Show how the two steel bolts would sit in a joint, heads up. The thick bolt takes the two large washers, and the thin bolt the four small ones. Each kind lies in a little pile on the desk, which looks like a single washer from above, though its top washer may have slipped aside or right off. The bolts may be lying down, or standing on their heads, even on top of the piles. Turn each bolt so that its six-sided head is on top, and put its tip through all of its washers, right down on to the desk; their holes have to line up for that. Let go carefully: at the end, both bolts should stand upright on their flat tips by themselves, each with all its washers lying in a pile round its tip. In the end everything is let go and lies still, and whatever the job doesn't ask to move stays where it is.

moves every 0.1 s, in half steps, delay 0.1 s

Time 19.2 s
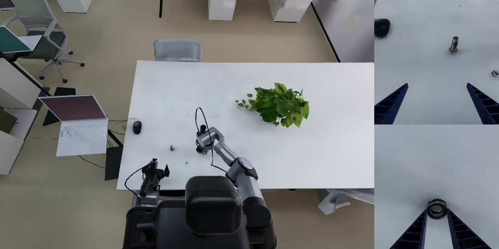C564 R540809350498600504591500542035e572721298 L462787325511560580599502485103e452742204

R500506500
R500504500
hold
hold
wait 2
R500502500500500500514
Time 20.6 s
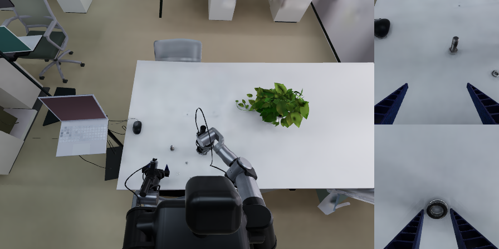C564 R540810350498600504591500542046e571721298 L462787325511560580599502485103e452742204

R499478502
R496494500
hold
hold
R518486490515504507500 L516512524504506498460
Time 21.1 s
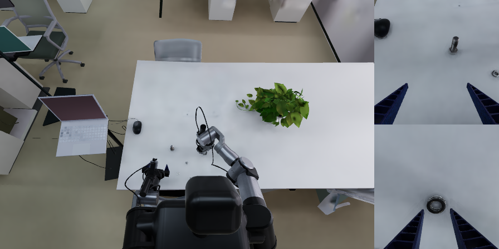C564 R540807351498600505590500543046e576721297 L462787325511560580599502485103e452743205

R538472481529510513500 L532524548508510495460
R559466468543512517500e666552405 L556544584515518495460
R546460463541508518500e638536402 L541532560511514497475e457514558
R560448452552510522500e642524364 L547542569511516497487e453514577
R540458466539508517500 L534528551510512499500
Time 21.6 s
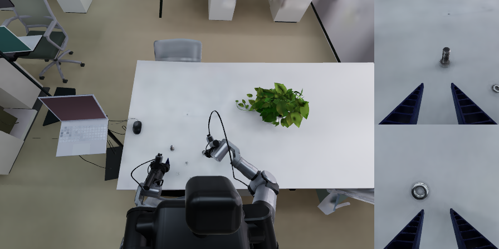C564 R553799347489592536595499532046e603729279 L471794339521551583597500475048e447747216

R556454447544510516500 L530526542506510499500
R582426454574520522500 L532528548508510498500
R577452435556516516500 L521518534506508499500
R550464449539510510500e514486344 L505510508
R528484473518506504500
